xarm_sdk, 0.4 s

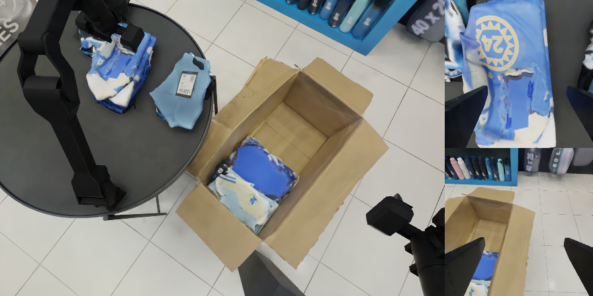R 347 -308 286, 76 0 -65, 2 -100 3, 86. L 391 526 129, 9 0 -100, 14 -99 1, 86. Camera 147 0 753, 21 14 -97, 55 -84 0
right.set_servo_cartesian([347.1, -307.9, 286.1, 177.7, -49.3, 2.9])
right.set_gripper_position(846)
left.set_servo_cartesian([390.7, 526.0, 128.9, 179.3, -5.1, 8.3])
left.set_gripper_position(849)

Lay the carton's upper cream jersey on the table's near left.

right.set_servo_cartesian([347.3, -307.6, 286.2, 177.7, -49.3, 2.9])
right.set_gripper_position(849)
left.set_servo_cartesian([441.9, 404.0, 100.1, 179.2, -5.1, -15.4])
left.set_gripper_position(848)
